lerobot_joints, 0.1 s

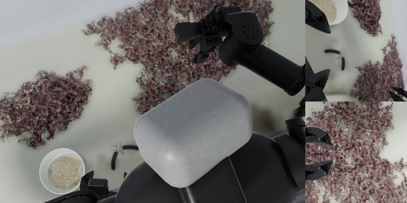R joints -18 -38 36 -112 35 48 84, 384 -190 54, 2 26 -97, 99 -12 -1, 37. L joints 32 87 -65 -144 35 -11 56, 103 200 95, 60 -24 -76, -38 -93 0, 92. Camera 85 64 1162, 17 -6 -98, -34 -94 0
{"right_j1.pos": -17.6, "right_j2.pos": -38.4, "right_j3.pos": 36.0, "right_j4.pos": -111.7, "right_j5.pos": 35.2, "right_j6.pos": 48.3, "right_j7.pos": 83.8, "right_grip.pos": 40, "left_j1.pos": 32.1, "left_j2.pos": 87.1, "left_j3.pos": -65.1, "left_j4.pos": -143.7, "left_j5.pos": 35.3, "left_j6.pos": -11.3, "left_j7.pos": 55.8, "left_grip.pos": 100}

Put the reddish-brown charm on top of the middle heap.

{"right_j1.pos": -18.6, "right_j2.pos": -41.7, "right_j3.pos": 33.8, "right_j4.pos": -117.5, "right_j5.pos": 35.1, "right_j6.pos": 51.0, "right_j7.pos": 88.4, "right_grip.pos": 85, "left_j1.pos": 32.1, "left_j2.pos": 87.1, "left_j3.pos": -65.1, "left_j4.pos": -143.7, "left_j5.pos": 35.3, "left_j6.pos": -11.3, "left_j7.pos": 55.8, "left_grip.pos": 100}
